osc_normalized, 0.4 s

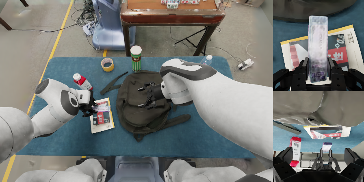R 382 -26 172, -3 79 -61, -100 -3 0, 85. L 339 236 107, 1 -30 -95, -100 -4 0, 29. Camera 130 -28 851, 40 3 -92, 1 -100 -2

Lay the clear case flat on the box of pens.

[-0.005, 0.004, 0.018, 0.184, 0.003, -0.006, -1.00, -0.012, 0.070, -0.169, 0.000, 0.000, -0.002, 0.99]
